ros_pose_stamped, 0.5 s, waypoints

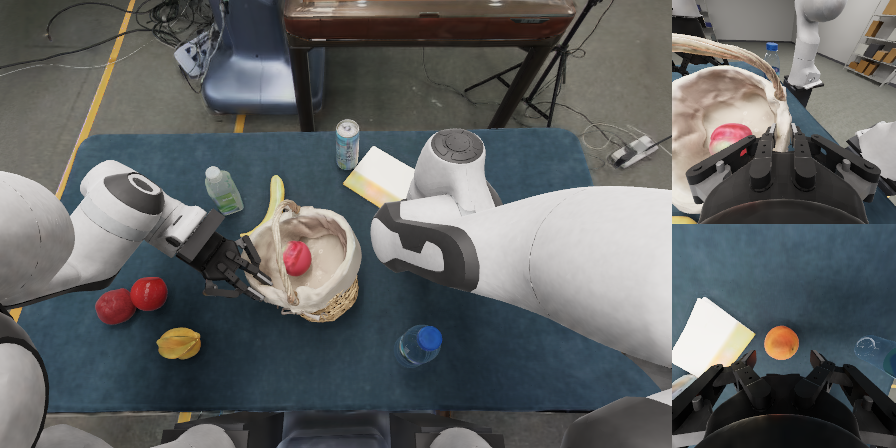R 436 -177 109, 0 -1 -100, -100 -5 0, 85. L 312 137 164, -42 -74 -52, -90 43 11, 21. Camera 131 -24 854, 41 2 -91, 1 -100 -2
right_pose: {position: {x: 0.4364, y: -0.1771, z: 0.1093}, orientation: {x: 0.724, y: -0.690, z: 0.002, w: 0.002}}
right_gripper: {position: 0.0849}
left_pose: {position: {x: 0.3118, y: 0.1367, z: 0.1637}, orientation: {x: 0.488, y: -0.723, z: 0.219, w: 0.438}}
left_gripper: {position: 0.0213}

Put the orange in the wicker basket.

right_pose: {position: {x: 0.4415, y: -0.1776, z: 0.1064}, orientation: {x: 0.727, y: -0.686, z: -0.004, w: 0.003}}
right_gripper: {position: 0.0850}
left_pose: {position: {x: 0.3116, y: 0.1367, z: 0.1636}, orientation: {x: 0.488, y: -0.723, z: 0.219, w: 0.438}}
left_gripper: {position: 0.0000}
